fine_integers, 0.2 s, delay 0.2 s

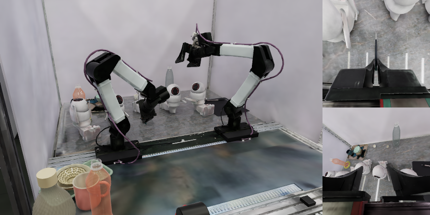R 334 -152 317, 91 30 -28, 19 -91 -36, 86. L 167 135 61, 77 4 -63, 5 -100 -1, 7. Camera -951 423 584, 88 -30 -37, -32 -95 0
33384,-15191,31671,-22267,830,-15686,8600,16745,13535,6145,-28129,-685,-13312,677

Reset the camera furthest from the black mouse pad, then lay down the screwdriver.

33387,-15194,31690,-22263,831,-15692,8600,20369,15706,13284,-27437,-7103,-11925,0
